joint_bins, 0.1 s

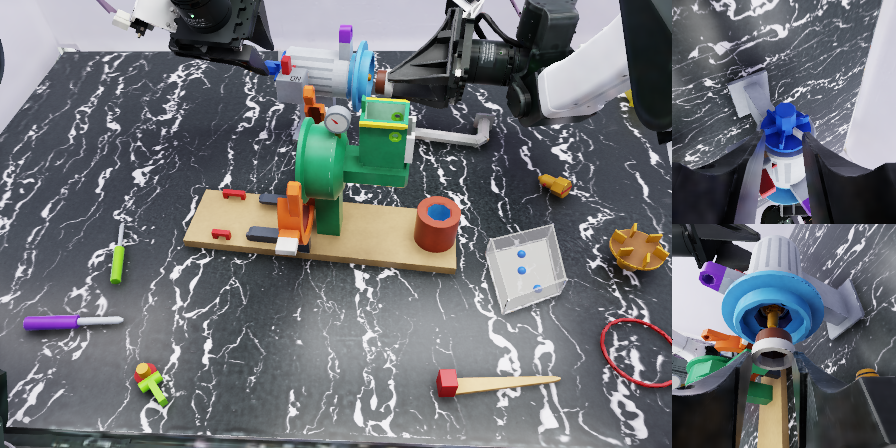R joints 9 146 95 53 -72 64, 503 -50 106, 14 99 0, 49 -7 -87, 35. L joints -15 123 109 -48 -3 -95, 509 141 133, 49 -8 -87, 86 -13 50, 32. Camera -104 -8 483, 67 5 -74, 6 -100 -2

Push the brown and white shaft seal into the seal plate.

128 128 127 129 128 128 0 128 129 128 129 128 128 90
